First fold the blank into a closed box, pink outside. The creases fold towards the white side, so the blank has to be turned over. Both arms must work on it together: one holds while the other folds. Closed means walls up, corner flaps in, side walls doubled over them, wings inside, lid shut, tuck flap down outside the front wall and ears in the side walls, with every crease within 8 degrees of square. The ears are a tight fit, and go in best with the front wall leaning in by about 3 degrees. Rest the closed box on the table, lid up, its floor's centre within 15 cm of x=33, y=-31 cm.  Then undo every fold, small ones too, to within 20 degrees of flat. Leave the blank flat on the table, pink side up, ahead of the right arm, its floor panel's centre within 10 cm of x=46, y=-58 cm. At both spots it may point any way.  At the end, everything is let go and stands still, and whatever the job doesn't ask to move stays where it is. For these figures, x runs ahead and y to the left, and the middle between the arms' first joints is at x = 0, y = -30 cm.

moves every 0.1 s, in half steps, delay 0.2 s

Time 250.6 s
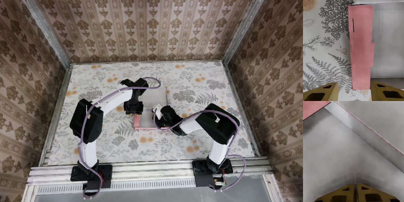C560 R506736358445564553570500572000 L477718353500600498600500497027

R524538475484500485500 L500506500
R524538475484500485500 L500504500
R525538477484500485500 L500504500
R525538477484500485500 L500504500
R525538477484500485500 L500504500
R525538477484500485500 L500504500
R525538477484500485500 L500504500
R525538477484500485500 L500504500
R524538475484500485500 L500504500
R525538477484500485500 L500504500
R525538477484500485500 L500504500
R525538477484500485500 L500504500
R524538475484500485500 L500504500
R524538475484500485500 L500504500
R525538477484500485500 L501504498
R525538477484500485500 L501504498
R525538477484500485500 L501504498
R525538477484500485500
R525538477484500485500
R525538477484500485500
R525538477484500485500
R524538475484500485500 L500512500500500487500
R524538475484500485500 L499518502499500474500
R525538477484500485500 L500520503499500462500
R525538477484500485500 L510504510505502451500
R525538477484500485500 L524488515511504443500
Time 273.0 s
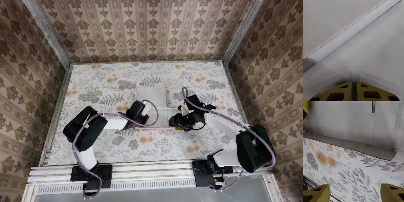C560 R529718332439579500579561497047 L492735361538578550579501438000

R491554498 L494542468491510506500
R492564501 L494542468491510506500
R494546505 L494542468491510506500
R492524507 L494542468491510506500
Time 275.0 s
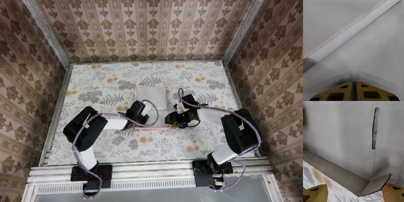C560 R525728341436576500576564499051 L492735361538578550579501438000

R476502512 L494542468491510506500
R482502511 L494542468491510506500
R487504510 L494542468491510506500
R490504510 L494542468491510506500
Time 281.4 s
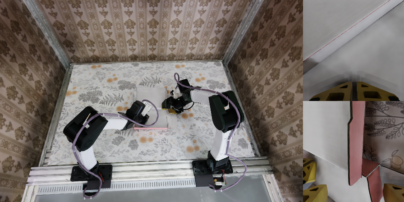C560 R522728364436577500577564498052 L492735361539577550579501438000

L493542467491510506500
L493542467491510506500
R511496498 L493542467491510506500
R522492497 L493542467491510506500
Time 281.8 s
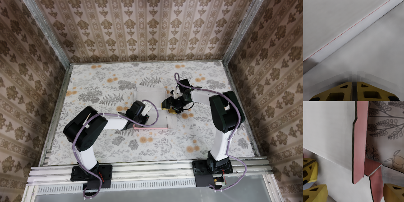C560 R522728364436577500577564498052 L492735361539577550579501438000

R522464484499498484500 L493542467491510506500
R519440472500498467500 L493542467491510506500
R519444469499498452500 L493542467491510506500
R518460473501498443500 L493542467491510506500
R525486474495502436500 L493542467491510506500
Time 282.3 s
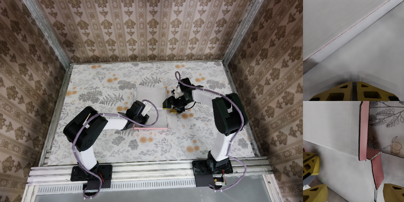C560 R523721362442581500581558499052 L492735361539577550579501438000

R539502472492506431500 L493542467491510506500
R543502473493508430494 L493542467491510506500
R544502475493508430494 L493542467491510506500
R545506477494508428491 L493542467491510506500
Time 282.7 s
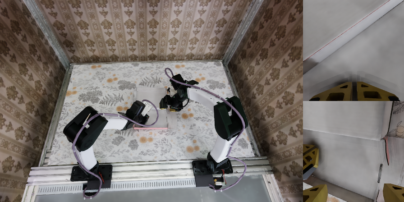C560 R521716359463593502593537502050 L492735361539577550579501438000

R548510476493508427494 L493542467491510506500
R549518482492506441491 L493542467491510506500
R547518488491506456494 L493542467491510506500
R543518493493506467500 L493542467491510506500
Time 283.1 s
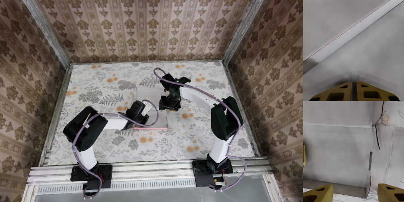C560 R521714356483598502598517502040 L492735361539577550579501438000

R534514498495504474500 L493542467491510506500
R530514500496504479500 L493542467491510506500
R524514501494502481500 L493542467491510506500
R520512500496502485494 L493542467491510506500
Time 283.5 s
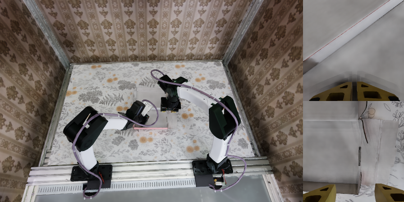C560 R524714355492600501600508500035 L492735361539577550579501438000

R516508499498500489494 L493542467491510506500
R511502498499500494500 L493542467491510506500
R506500499 L493542467491510506500
L493542467491510506500
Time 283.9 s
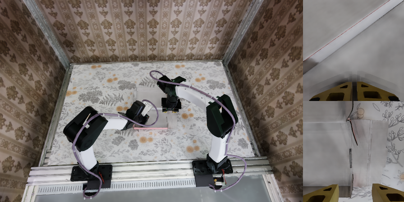C560 R526716355499600499600501499030 L492735361539577550579501438000

L493542467491510506500
L493542467491510506500
L493542467491510506500
L493542467491510506500
L493542467491510506500
L493542467491510506500
L493542467491510506500
L493542467491510506500
L493542467491510506500
L493542467491510506500
R494516518 L493542467491510506500
R489534534 L493542467491510506500
R487548548 L493542467491510506500
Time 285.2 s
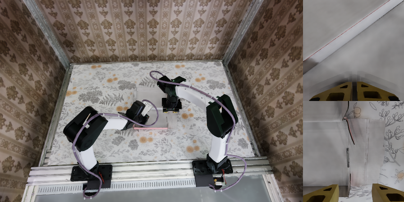C560 R527716355500600499600500499030 L492735361539577550579501438000

R487550553 L493542467491510506500
R489536547 L493542467491510506500
R489516534506498505500 L493542467491510506500
R490504523506498505500 L493542467491510506500
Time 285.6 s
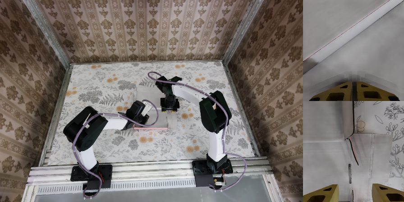C560 R526723359501600497600498498030 L492735361539577550579501438000

R495500516505498504500 L493542467491510506500
R495500514 L493542467491510506500
R496502512 L493542467491510506500
R496516512 L493542467491510506500
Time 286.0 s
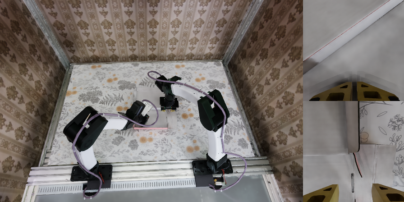C560 R525724362501600498600499498030 L492735361539577550579501438000

R497526510 L493542467491510506500
R498534506 L493542467491510506500
R502528501 L493542467491510506500
R505530496 L493542467491510506500
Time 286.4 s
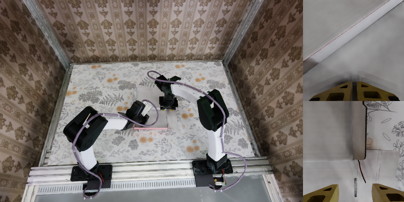C560 R524725363499600500600501499030 L492735361539577550579501438000

R508530493 L493542467491510506500
R509534492 L493542467491510506500
R509536492 L493542467491510506500
R507536490 L493542467491510506500
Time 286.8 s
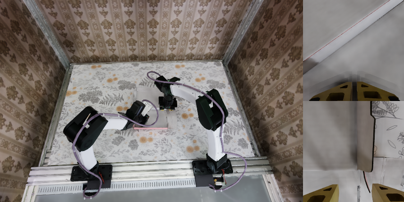C560 R523727364498600501600502499030 L492735361539577550579501438000

R507532490 L493542467491510506500
R507524490 L493542467491510506500
R510520490 L493542467491510506500
R508516489 L493542467491510506500
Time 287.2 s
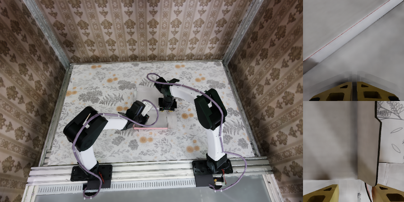C560 R523730364499600501600501499030 L492735361539577550579501438000

R508516489 L493542467491510506500
R508516489 L493542467491510506500
R510516490 L493542467491510506500
R507514490 L493542467491510506500
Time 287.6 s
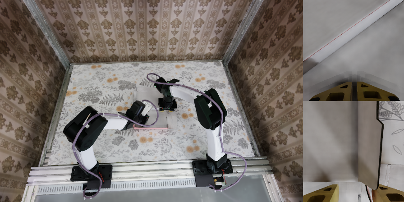C560 R523731364498600501600502499030 L492735361539577550579501438000

R505508494 L493542467491510506500
R504504498 L493542467491510506500
L493542467491510506500
R502500501500500500475 L493542467491510506500
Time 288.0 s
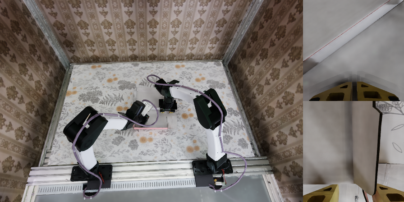C560 R524732363500600499600500499030 L492735361539577550579501438000

R500498500500500500475 L493542467491510506500
R498500499500500500489 L493542467491510506500
L493542467491510506500
L493542467491510506500
